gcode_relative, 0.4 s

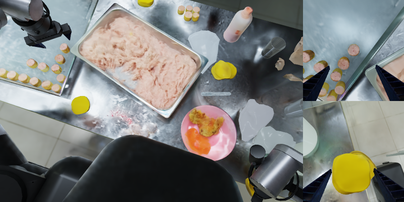R 167 -423 57, -12 -48 -87, -97 26 0, 95. L 451 523 109, 20 17 -97, 65 -76 0, 103. Camera 133 -2 807, 27 9 -96, 31 -95 0

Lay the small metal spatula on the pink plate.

T1 G91 G1 X0.7 Y0.1 Z37.1 A0.0 B0.0 C0.0 S96.3
T2 G91 G1 X0.0 Y0.0 Z0.0 A0.0 B0.0 C0.0 S103.1
